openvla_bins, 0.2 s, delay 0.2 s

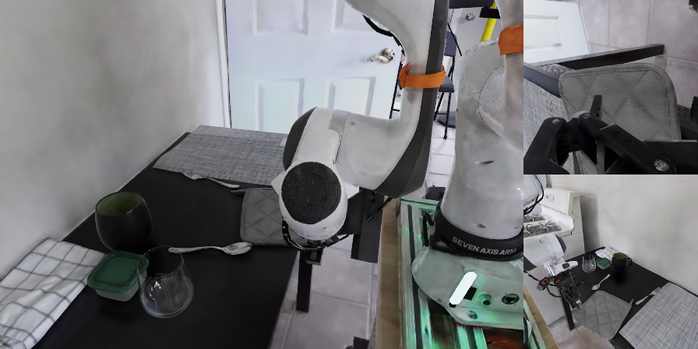R 122 113 721, 19 28 94, -19 95 -24, 84. Camera 511, -2 -85 -52

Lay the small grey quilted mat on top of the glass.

129 130 133 128 129 128 241
